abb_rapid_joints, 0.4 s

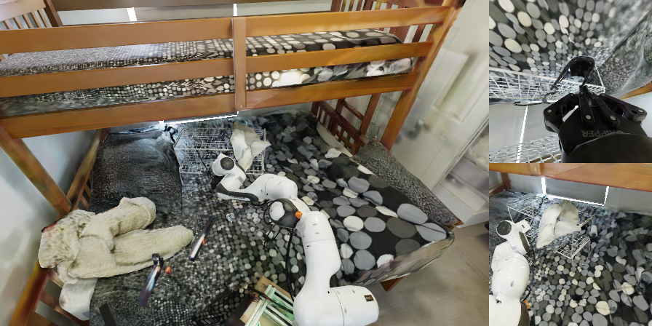R joints 42 67 44 -59 -63 154 35, 862 -348 211, 65 -23 -73, 45 89 12, 6. Camera 73 351 1192, 45 -60 -66, -81 -59 -2
MoveAbsJ [42.2,67.4,43.8,-59.1,-63.4,153.9,35.0], vmax, fine, tool0;
g_MoveTo 5.5;

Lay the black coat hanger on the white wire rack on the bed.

MoveAbsJ [47.3,74.7,44.4,-47.7,-61.3,150.5,28.8], vmax, fine, tool0;
g_MoveTo 0.4;
